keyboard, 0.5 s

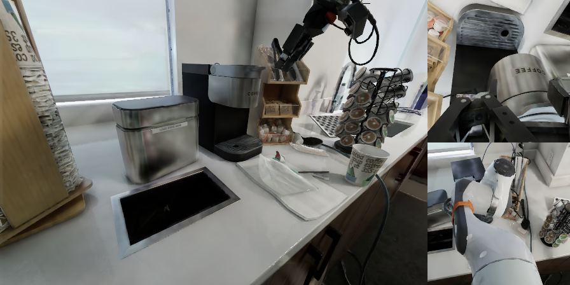R 205 2 558, -44 88 19, -61 -13 -78, 60. Camera 329, 2 42 91, 100 -4 0

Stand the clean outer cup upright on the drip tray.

> d54 f25 s15 k2 q8 j2 z28
